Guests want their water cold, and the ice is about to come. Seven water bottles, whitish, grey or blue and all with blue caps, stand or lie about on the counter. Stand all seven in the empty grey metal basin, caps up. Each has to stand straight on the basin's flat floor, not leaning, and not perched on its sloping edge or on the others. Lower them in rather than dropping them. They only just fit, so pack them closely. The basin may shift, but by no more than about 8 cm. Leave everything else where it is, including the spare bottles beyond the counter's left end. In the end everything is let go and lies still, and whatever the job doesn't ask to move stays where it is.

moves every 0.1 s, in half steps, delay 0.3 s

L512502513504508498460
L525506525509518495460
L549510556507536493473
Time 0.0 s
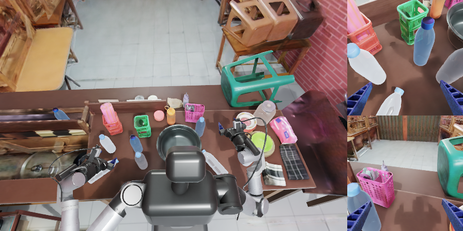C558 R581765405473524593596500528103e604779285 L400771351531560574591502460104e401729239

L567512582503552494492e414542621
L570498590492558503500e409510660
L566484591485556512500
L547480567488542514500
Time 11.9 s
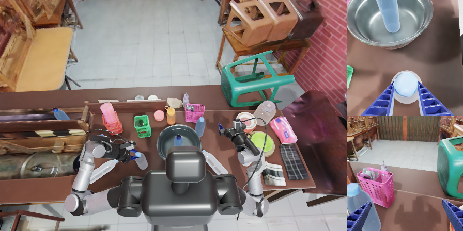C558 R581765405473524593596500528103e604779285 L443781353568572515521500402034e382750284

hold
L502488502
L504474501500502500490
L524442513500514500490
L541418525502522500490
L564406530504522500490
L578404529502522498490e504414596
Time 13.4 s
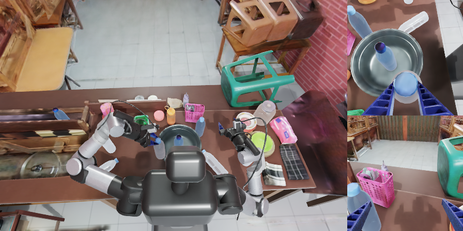C558 R581765405473524593596500528103e604779285 L478748361569572501503499400033e387724322

L502494500
L502494500
L502494500
L502494502
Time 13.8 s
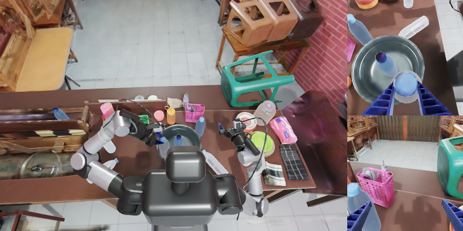C558 R581765405473524593596500528103e604779285 L483747362569572501502500400033e390724327

L502494502
L502496500
L502496500
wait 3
L508508503
L515516506
L527540507
L535560508
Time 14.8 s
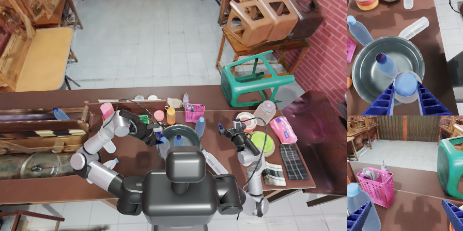C558 R581765405473524593596500528103e604779285 L484746362570572501502500400033e390724328

L539570507
L539572509
L535572508
L531572504
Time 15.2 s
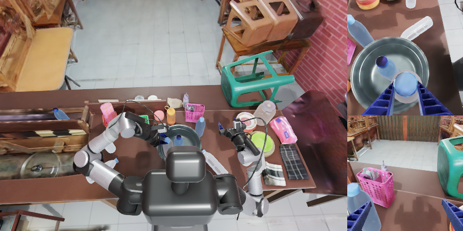C558 R581765405473524593596500528103e604779285 L490755364570571502502501400033e392728331

L522570499
L514566496
L505554495
L503540496e506530499
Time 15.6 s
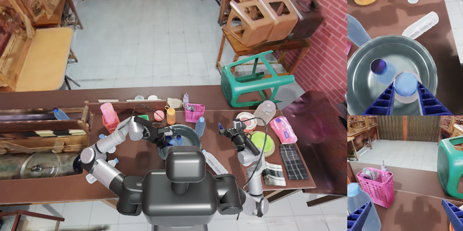C558 R581765405473524593596500528103e604779285 L496769367570571502502501400033e395735334

L503526496e506524501
L503514496
L502506498
hold
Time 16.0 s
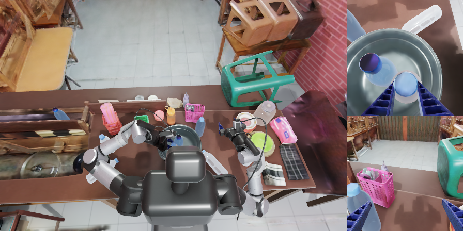C558 R581765405473524593596500528103e604779285 L497779367570572502502500400033e396741333

hold
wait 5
L500502500500500502520
L500502500500500502520
L500502500498500502514
